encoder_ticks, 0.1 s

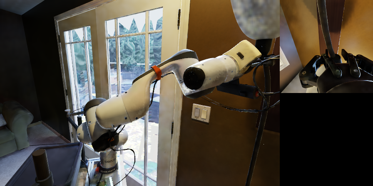R joints 70 -56 -65 -91 10 162 -58, 596 -367 812, 97 19 17, -20 98 0, 46. Camera 30 -791 813, 21 95 -25, 98 -22 0
2842,1416,1305,1009,2167,3893,1387,46

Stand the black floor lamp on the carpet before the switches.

2841,1425,1312,1018,2170,3908,1394,5
